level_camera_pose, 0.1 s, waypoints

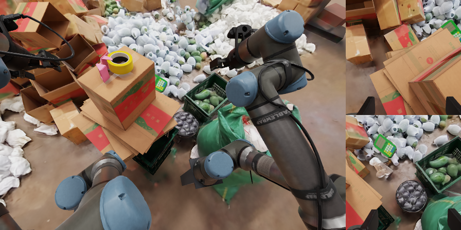R 256 448 493, -11 87 48, 98 2 18, 87. L -419 429 383, -2 92 40, 92 -14 37, 88. Camera 1569, 8 87 48, 100 -9 0
R564612373489587548598502518087 L395607346498592540592486537088

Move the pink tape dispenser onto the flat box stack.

L404604351503595530582480554088
